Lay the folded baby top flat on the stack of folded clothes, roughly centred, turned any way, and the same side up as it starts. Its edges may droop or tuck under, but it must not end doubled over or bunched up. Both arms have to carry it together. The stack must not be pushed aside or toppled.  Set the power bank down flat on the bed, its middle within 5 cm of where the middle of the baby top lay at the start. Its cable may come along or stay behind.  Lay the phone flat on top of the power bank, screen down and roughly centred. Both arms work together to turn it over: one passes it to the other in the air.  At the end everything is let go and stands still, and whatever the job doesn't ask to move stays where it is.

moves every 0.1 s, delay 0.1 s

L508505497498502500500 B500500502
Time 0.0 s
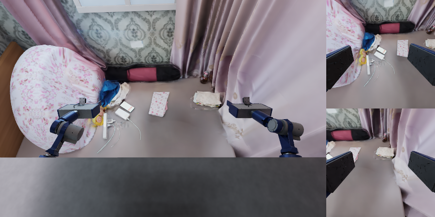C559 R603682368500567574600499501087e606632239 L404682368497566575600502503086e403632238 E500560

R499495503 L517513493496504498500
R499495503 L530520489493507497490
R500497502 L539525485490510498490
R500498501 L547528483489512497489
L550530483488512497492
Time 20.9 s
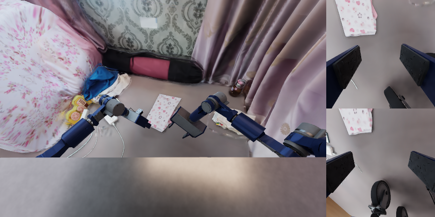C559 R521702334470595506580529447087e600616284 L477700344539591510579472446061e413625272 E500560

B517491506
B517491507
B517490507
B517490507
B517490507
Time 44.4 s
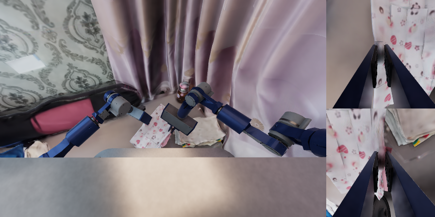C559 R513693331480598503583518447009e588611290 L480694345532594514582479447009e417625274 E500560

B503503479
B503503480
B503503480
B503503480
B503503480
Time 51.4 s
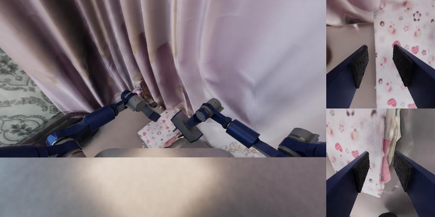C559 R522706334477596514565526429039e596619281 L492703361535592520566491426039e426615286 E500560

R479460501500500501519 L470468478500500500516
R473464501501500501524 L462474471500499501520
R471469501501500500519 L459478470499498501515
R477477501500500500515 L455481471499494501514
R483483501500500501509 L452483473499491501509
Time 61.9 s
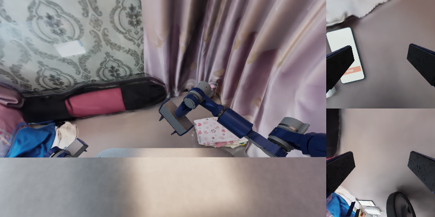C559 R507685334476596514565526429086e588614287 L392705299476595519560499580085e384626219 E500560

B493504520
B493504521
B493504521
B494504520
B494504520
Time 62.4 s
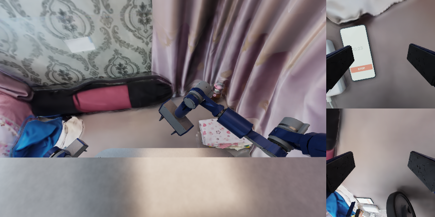C559 R507685334476596514565526429086e588614287 L392705299476595519560499580085e384626219 E500560

B494504520
B494504520
B494504520
B494504521
B494504520
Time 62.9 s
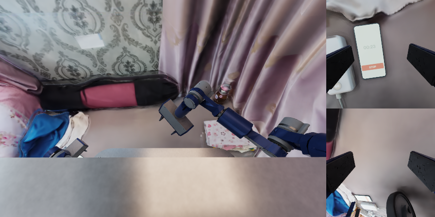C559 R507685334476596514565526429086e588614287 L392705299476595519560499580085e384626219 E500560

B494504520
B494504520
B494504520
B493504521
B493504521
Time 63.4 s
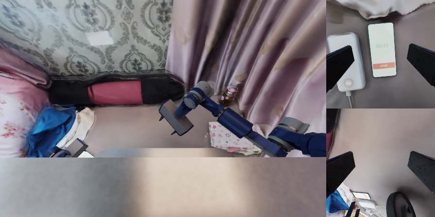C559 R507685334476596514565526429086e588614287 L392705299476595519560499580085e384626219 E500560

B493504521
B494504520
B494504520
B494504520
B494505520
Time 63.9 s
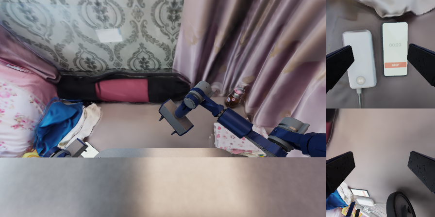C559 R507685334476596514565526429086e588614287 L392705299476595519560499580085e384626219 E500560

B494505520
B494505520
B494504520
B494504520
B496503515
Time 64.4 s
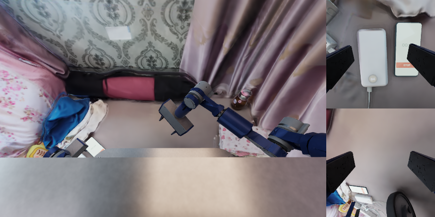C559 R507685334476596514565526429086e588614287 L392705299476595519560499580085e384626219 E500560

B497502509
hold
hold
hold
hold
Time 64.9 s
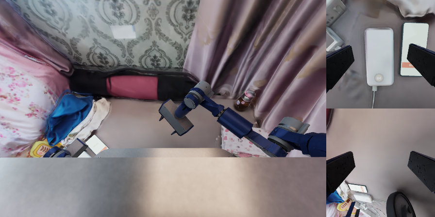C559 R507685334476596514565526429086e588614287 L392705299476595519560499580085e384626219 E500560

L499509500501500501500
L499517500
L499523499501500502500
L499526499502500503500
L501524499
L501521500
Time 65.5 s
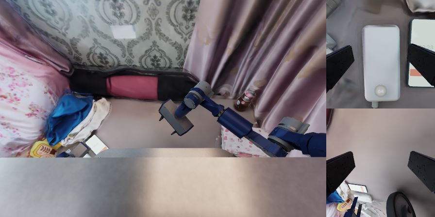C559 R507685334476596514565526429086e588614287 L390716299472594521560500580085e386627218 E500560

L500517500
L500514501
L500508500500500500473
L500502500500500500473
L500500500500500500486
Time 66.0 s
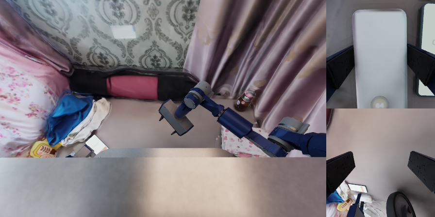C559 R507685334476596514565526429086e588614287 L391723299473594521560499580073e387627219 E500560

L500500500500500500486
L500500500500500500486
L500492500
L500483500
L500474499
L500467501
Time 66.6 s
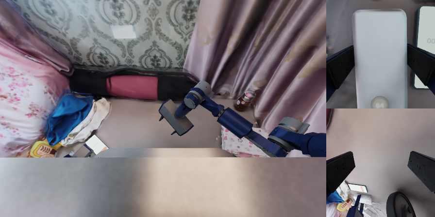C559 R507685334476596514565526429086e588614287 L392718298473594520560500580073e387627218 E500560

L500471501
L500478500
L500488500
L500497500
hold
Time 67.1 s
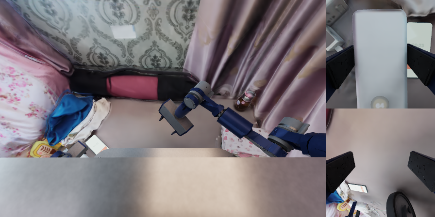C559 R507685334476596514565526429086e588614287 L391707298473594520559500581073e385626217 E500560

hold
hold
R499494502501498501500 L503498506500505500490
R499489503503496503500 L507497511500510500490
R499483505504493506500 L511495519500517500490
R499478507505491507500 L515493525500522500490
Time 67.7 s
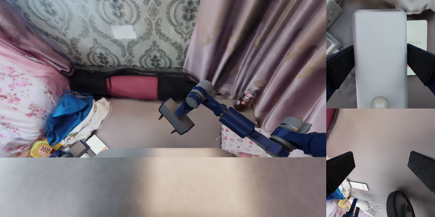C559 R507682335472595516567531432086e590614287 L394706301475594522568500573073e383626219 E500560

R499471509507489509500 L518491530501526500490
R498467510508487511500 L519490532501528500490
R499465510508486512500 L519490533500528500490
R499463511508486512500 L520490534500528500490
R499463511508486512500 L519490534501529500490
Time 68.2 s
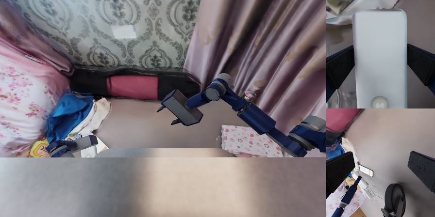C559 R505665339451585518573552455086e603613288 L404702316490594531595500531073e372622233 E500560

R498463510508486512500 L519490533501529500490
R498463510508486512500 L520490532500528500490
R498462511509486512500 L521490532500528500490
R498462511509486512500 L524492529501528499490
R498462510508486512500 L527494525501528499490
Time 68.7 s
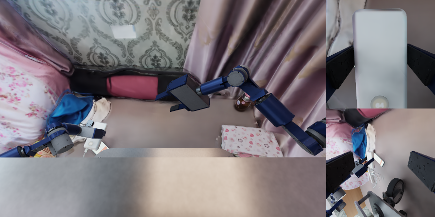C559 R503645344428568514567573485086e613609290 L415698332508594532597500477073e363615253 E500560

R498462510507486512500 L533496519500528500490
R498462510508485512500 L537498515501528500490
R498462510508485512500 L543501508501528499490
R498462510508486513500 L548503503500528499490
R497462509507486512500 L553507496500528499490e531513518
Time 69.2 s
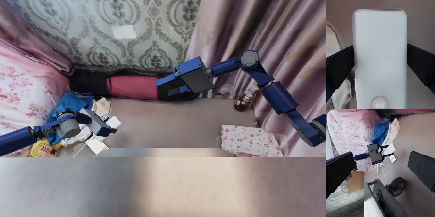C559 R503625350413549501549586514086e612605295 L433698338522595524571501430073e366611270 E500560

R497463509507486512500 L557509491500528499490e538518512
R497467508507488511500 L560511486500526499490
R498472506505490508500 L560512484500526500490
R499479505504492506500 L560512484500526500490e548513512
R499484504503494505500 L560511484500526499490e553514507
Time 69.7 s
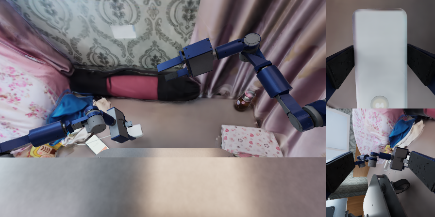C559 R502608354407533486527590534086e604598302 L462705332531595509527500404073e385616279 E500560

R499492501501497503500 L562512482499525499490
R499498500 L561512482499525499490
L557513485500524499490e560500508
L552516487500522499490e565498502
L534523490500513500490
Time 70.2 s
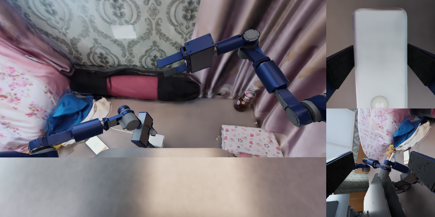C559 R501606355406530483523591536086e602595305 L491713324532595493479499402073e413619284 E500560

L517527495500505500490
L506524499
L503520500e522499494
L502513500e518500493
L503508498
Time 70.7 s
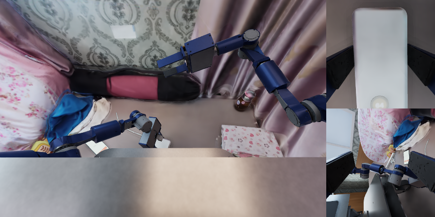C559 R501606355406530483523591536086e602595305 L497725322531595490471499404073e429617284 E500560

L502504500
hold
hold
hold
hold
L501500500500500499514
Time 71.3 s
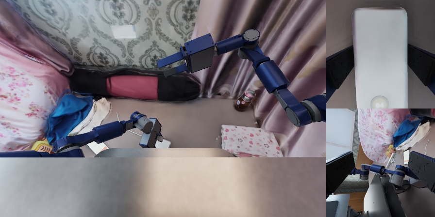C559 R501606355406530483523591536086e602595305 L498726322531595490471499404073e432616283 E500560

L501500500500500500514
L500500500500500500506
hold
hold
hold
